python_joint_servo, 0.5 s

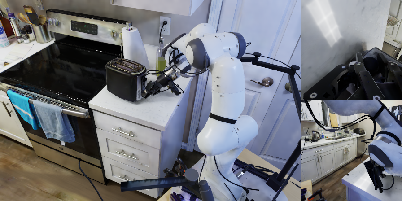R joints -17 18 -11 -122 66 111 -65, 561 -77 43, 32 75 -58, -9 63 77, 29. Camera -222 630 863, 56 -54 -63, -69 -73 1
arm.servo_j([-0.296, 0.307, -0.191, -2.128, 1.151, 1.932, -1.134])
arm.gripper.move(0.029)

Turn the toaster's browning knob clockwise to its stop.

arm.servo_j([-0.291, 0.289, -0.192, -2.145, 1.154, 1.951, -1.121])
arm.gripper.move(0.048)
